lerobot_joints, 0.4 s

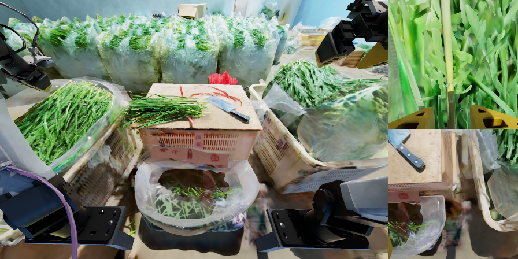R joints -14 76 98 -84 -7 -12, 270 -346 695, 47 1 -88, -1 -100 -2, 93. L joints 38 129 132 -77 6 48, 397 593 554, 28 9 -96, -16 -98 -14, 22. Camera -78 6 801, 72 0 -69, 1 -100 1
{"right_j1.pos": -13.8, "right_j2.pos": 76.5, "right_j3.pos": 98.0, "right_j4.pos": -84.0, "right_j5.pos": -7.1, "right_j6.pos": -11.6, "right_grip.pos": 100, "left_j1.pos": 38.4, "left_j2.pos": 128.6, "left_j3.pos": 131.5, "left_j4.pos": -76.7, "left_j5.pos": 6.0, "left_j6.pos": 47.8, "left_grip.pos": 23}

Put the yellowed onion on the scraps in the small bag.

{"right_j1.pos": -13.8, "right_j2.pos": 76.5, "right_j3.pos": 98.0, "right_j4.pos": -84.0, "right_j5.pos": -7.1, "right_j6.pos": -11.6, "right_grip.pos": 100, "left_j1.pos": 38.1, "left_j2.pos": 131.6, "left_j3.pos": 133.1, "left_j4.pos": -76.8, "left_j5.pos": 5.8, "left_j6.pos": 46.6, "left_grip.pos": 23}
